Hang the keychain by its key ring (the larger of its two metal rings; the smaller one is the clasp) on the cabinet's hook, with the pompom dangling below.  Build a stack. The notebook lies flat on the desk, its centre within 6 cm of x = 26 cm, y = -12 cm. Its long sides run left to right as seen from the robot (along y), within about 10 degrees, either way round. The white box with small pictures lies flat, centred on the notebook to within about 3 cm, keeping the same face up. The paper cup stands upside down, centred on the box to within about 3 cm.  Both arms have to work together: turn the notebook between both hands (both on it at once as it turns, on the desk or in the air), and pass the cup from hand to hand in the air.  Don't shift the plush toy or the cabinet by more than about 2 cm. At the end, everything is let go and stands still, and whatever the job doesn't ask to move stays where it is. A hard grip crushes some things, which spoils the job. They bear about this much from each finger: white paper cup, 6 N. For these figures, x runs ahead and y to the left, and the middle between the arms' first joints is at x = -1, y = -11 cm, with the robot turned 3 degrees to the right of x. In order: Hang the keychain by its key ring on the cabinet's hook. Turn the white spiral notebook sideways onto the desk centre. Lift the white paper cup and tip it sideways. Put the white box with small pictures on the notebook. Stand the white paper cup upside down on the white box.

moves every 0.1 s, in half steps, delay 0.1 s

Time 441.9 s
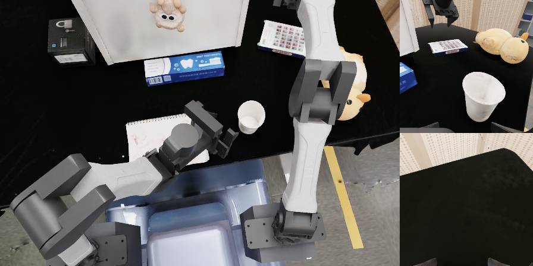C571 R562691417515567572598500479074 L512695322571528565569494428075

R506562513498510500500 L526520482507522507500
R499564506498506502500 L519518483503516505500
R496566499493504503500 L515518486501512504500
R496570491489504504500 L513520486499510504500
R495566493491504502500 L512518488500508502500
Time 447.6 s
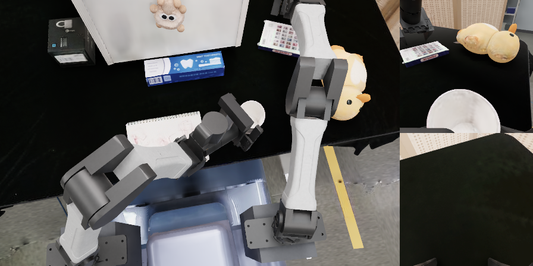C571 R564705419520568571596499473074 L530701328577528557560499420075

hold
hold
hold
hold
hold
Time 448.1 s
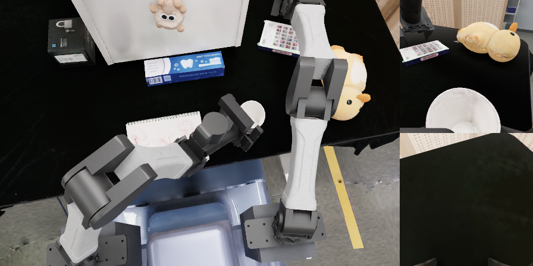C571 R564706419520568570596499473074 L530702328577529557560499420075

R500496502
R500496502
R500496502 L500498500502500500495
R500496502 L500498500502500500495
R500496502 L500498500502500500495
R500496502 L500498500500502500495
R500496502 L500498500500502500495
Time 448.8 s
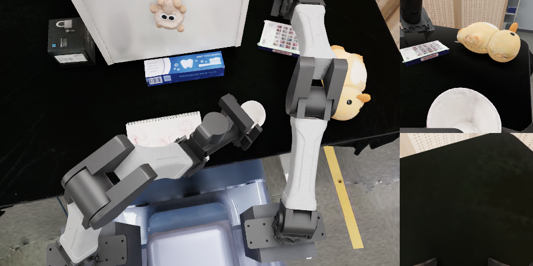C571 R564706419520568570596499473074 L530702328577529557560499420067

R500496502 L500498500500502500495
R500496502 L500498500500500500495
R500496502 L500498500500500500495
R502496502 L498482500500500500509
R502496502 L498464500
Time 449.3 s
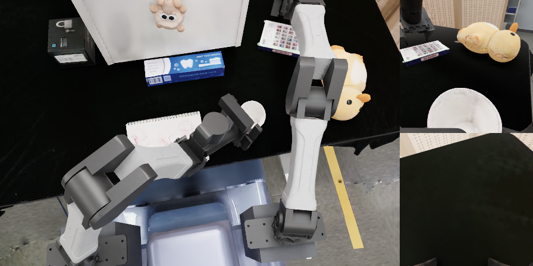C571 R564706419520568570596499473074 L530702328577529557560499420066

R500496502 L490448498
R500496502 L480430496
L470416498505500493500
R502496502 L460412495507502493500
R500496502 L463442493505502495500
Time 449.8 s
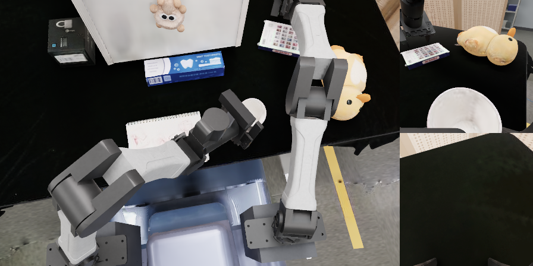C571 R564706419520568570596499473074 L529694327577530557560499420066

R500496502 L466476496
L475500493
L477504492
L479498494
L479498494
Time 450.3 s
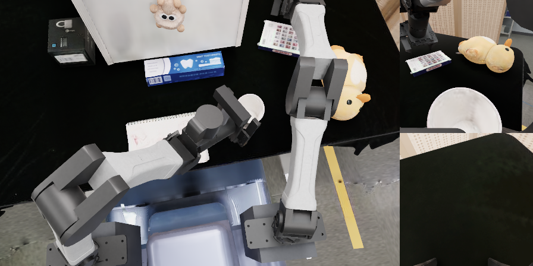C571 R564705419520568571596499473074 L527690327578528557559499420066

L484494497
L492488500
L496490501
hold
hold
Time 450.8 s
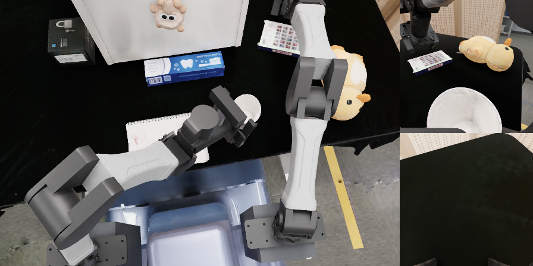C571 R564705419520568571596499473074 L525689327578528557559499419066

L498506500
hold
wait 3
R495504483 L480494500492492488500
R492506466 L457484502482486474500
R486510442487498504500 L440474503476482463500
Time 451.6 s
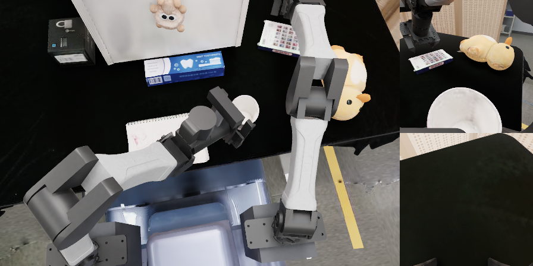C571 R564705419520567571596499473074 L522690326577528557560497420066

R481510429477496506500 L440464503474480454500
R476512424472494509500 L445464498470482452500
R472514423470494509500 L448470494468482453500
R468516423468494510500 L448472494466482453500
R466520420468494510500 L448470496468482451500
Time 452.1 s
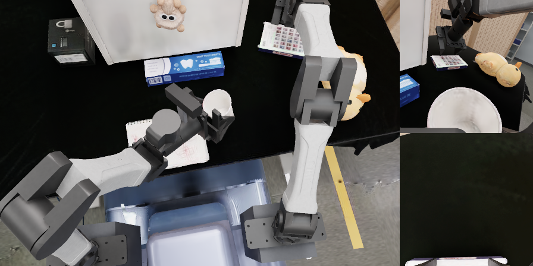C571 R562704405518578560597498474074 L508684328574516566567471432066

R466520422470494511500 L446468496469482449500
R464520420467494512500 L446470496467482449500
R464520420467494512500 L445470498467484449500
R466518422467494512500 L445468498469484449500
R466518422470494511500 L445468498469484449500
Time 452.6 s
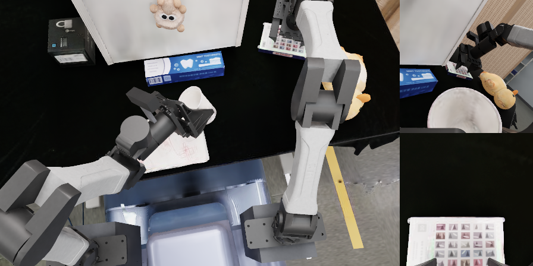C571 R559704390512590542597497477074 L494679328567508574563441449066

R466518420471496511500 L446468496469484449500
R467518418476496510500 L445468498469482449500
R467516416480496508500 L445468500471482448500
R469512417484498507500 L445466502471482448500
R471512417489498506500 L443468501471482448500
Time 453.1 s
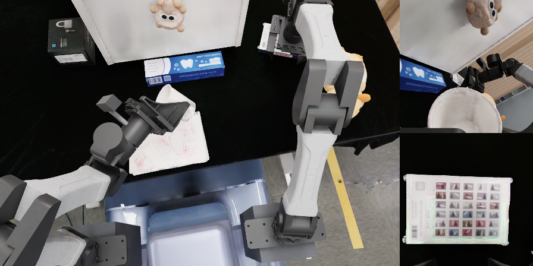C571 R555705375508596527598498479074 L481674329557503582548418469066

R472512421493500505500 L441468501471482448500
R472514420495502503500 L441472501469482447500
R472514420495502503500 L441476501469482447500
R473514418495502503500 L443476501469484447500
R475516418495504503500 L443476501471484448500
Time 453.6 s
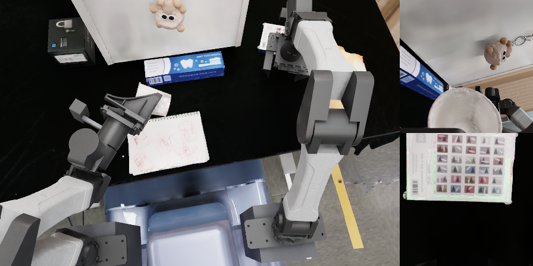C571 R551704360507597525598498480074 L467668329545502589525404489066

R477518418495504503500 L443474501471484448500
R477518416496504501500 L463480501479490461500
R477518416496506501500 L486488501488496475500
R477518416496506501500 L500498500492500486500
R479518419496506501500 L502504500494500491500
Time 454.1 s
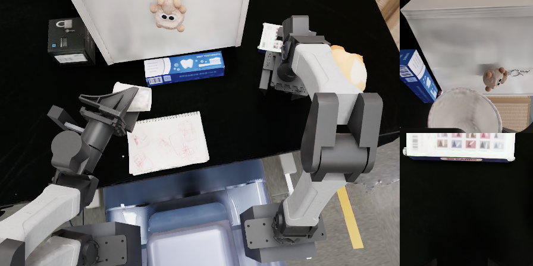C571 R547704346506597525598500479074 L458664329537503593503400502066

R483520428494506501500 L502504500495500493500
R485520438494506501500 L502504500495500495500
R488522445496506499500 L502504500
R488522445496506499500 L502504500
R488520443494506499500
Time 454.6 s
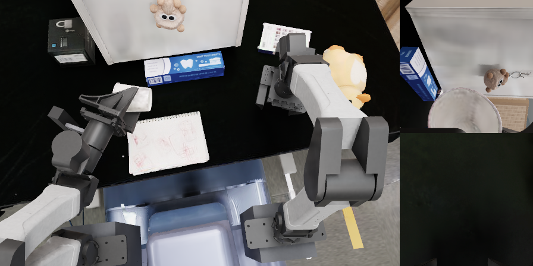C571 R545704335505597526597501477074 L458664329537504593500400505066

R490520443494506499500
R494520458494506499500
R499520473494506497500
R502498490494504497500
R505478497494502497500
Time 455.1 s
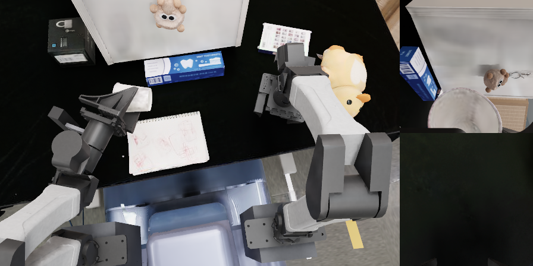C571 R543703329506597525597501475074 L458664329537504593500400505066

R507450503498504502500
R513430519505504505500
R522448494513508519500
R535474466516514532500
R536498438515516541500
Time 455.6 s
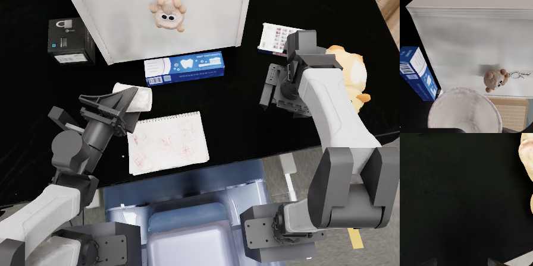C571 R546691329503596528595505471074 L458664329537505593500400505066

R529516422512512547500
R518520424513508549500
R516516428517506552500
R511514433519504552494
R509512432521502553494
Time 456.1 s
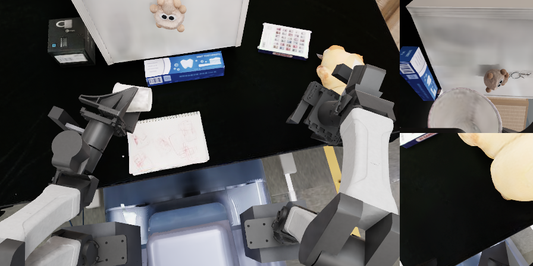C571 R557689316485590542584534458072 L458664329537505593500400505066

R503516431523502553500
R502514435527502552500
R497516442529502550500
R496522448531502551500
R489534451531504551500
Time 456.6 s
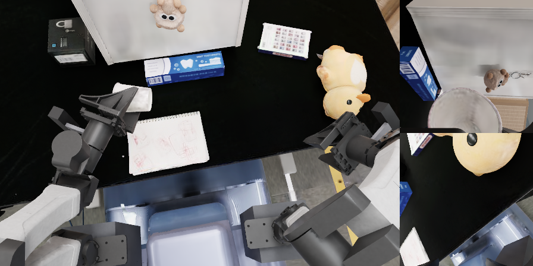C571 R563688303465575556563563455068 L458664329537505593500400505066

R485538452532506547500
R473546460533506541500
R467550469530506534500
R464546477525506529500
R465536483522506524494
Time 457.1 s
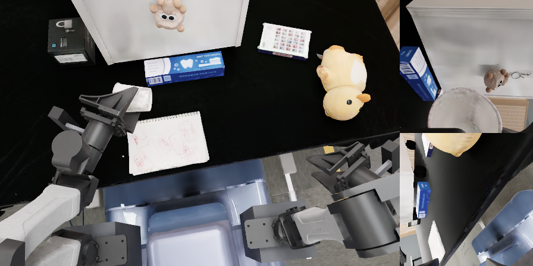C571 R562695294451553569539584462068 L458664329537505593500400505066

R468530488516506521494
R469526490513504519500
R473524491511504516500
R475522491509506516500
R475522491509506516500
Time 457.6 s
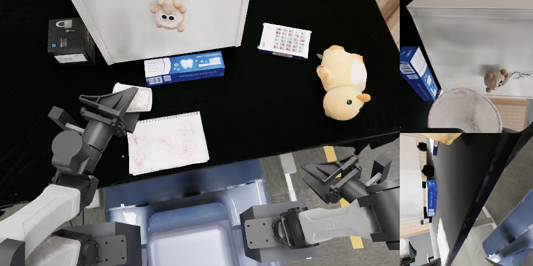C571 R559700292448542574529590468062 L458664329537505593500400505066

R473520493507506516500
R473520493507506516500
R474514495506504513500
R478510496504504511500
R480506498502504509500
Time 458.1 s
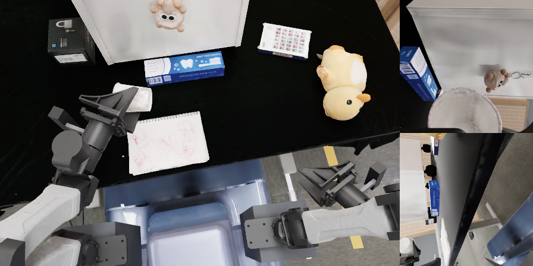C571 R557702290447537576524593471062 L458664329537505593500400505066

R482506499502504509500
R480506498502504511500
R482504499502504511500
R486502499500502508500
R494502501
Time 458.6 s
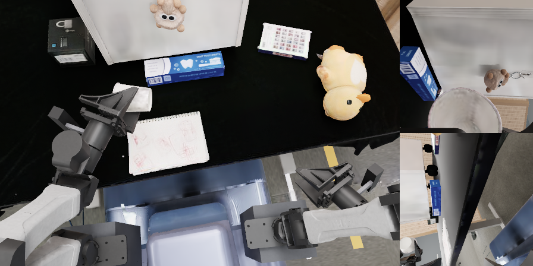C571 R556703290447535577521594471062 L458664329537505593500400505066

hold
hold
hold
hold
hold
R500466512497496493511
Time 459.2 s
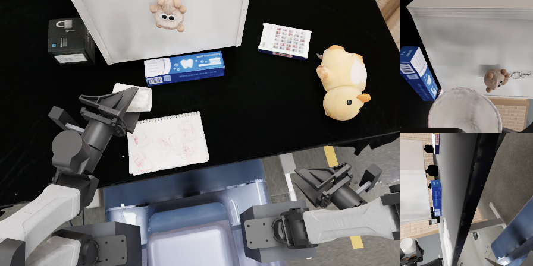C571 R555703290447535577520594472062 L458664329537505593500400505066

R499434526495494485511
R500428553491488474506
R501442571486488467500
R501452582481490470500
R498448585476494475500
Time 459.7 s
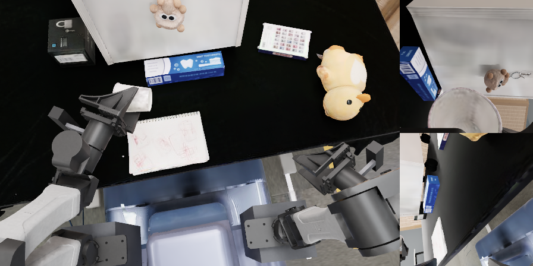C571 R555696298448548571544586474074 L458664329537505593500400505066

R495448582472496476500
R495454579468498474500
R502458578468498465500
R506462578471498460500
R511466581476498455500
